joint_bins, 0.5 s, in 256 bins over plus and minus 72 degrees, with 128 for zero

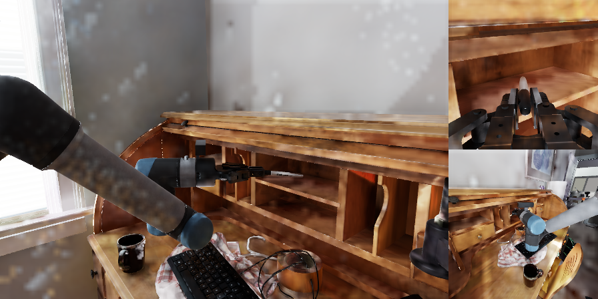R joints -177 -37 79 -221 -126 1, 831 32 275, 84 -54 -3, -54 -84 -1, 12. Camera 338 -492 457, 59 79 -17, 80 -60 -2

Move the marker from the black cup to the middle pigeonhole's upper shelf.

125 134 118 131 131 127 0
